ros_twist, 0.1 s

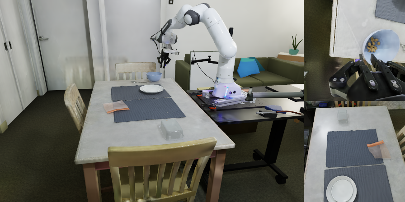R 328 -566 132, 17 3 -98, 97 17 17, 28. Camera 773 1349 574, -16 -91 -37, -98 17 0

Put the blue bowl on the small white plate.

twist: {linear: {x: 0.023, y: 0.016, z: -0.111}, angular: {x: 0.03, y: 0.02, z: 0.01}}
gripper: {position: 0.036}
